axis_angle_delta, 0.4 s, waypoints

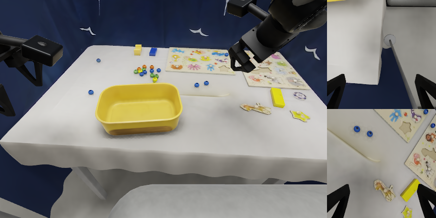R 444 -154 186, 56 -2 -83, 49 -80 35, 89. L 304 341 179, -4 0 -100, -100 -1 4, 90. Base. Camera 61 61 390, 70 0 -72, 0 -100 0

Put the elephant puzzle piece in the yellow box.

left position: 0.0 0.0 0.0; rotation: 0.73 -0.63 0.26 0.1
base: 1.9 0.8 0.2
